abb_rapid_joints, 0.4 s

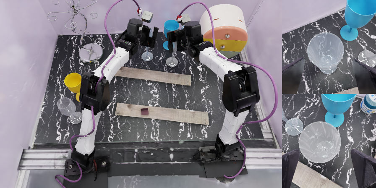R joints 14 108 84 -7 0 1, 525 -171 174, 83 21 -51, 24 -97 0, 91. L joints -30 133 121 -11 0 1, 577 -19 183, 80 -45 -41, -49 -87 0, 87. Camera -174 47 962, 47 -1 -88, -8 -100 -3
T_ROB_R: MoveAbsJ [14.1,107.6,84.4,-7.4,-0.4,0.7], vmax, fine, tool0;
T_ROB_R: g_MoveTo 90.5;
T_ROB_L: MoveAbsJ [-29.8,133.4,121.1,-11.4,-0.4,0.6], vmax, fine, tool0;
T_ROB_L: g_MoveTo 87.2;

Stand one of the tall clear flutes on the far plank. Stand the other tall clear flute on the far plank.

T_ROB_R: MoveAbsJ [14.5,110.2,84.8,-4.0,-0.4,0.7], vmax, fine, tool0;
T_ROB_R: g_MoveTo 91.0;
T_ROB_L: MoveAbsJ [-29.5,137.4,123.4,-9.8,-0.3,0.1], vmax, fine, tool0;
T_ROB_L: g_MoveTo 87.5;
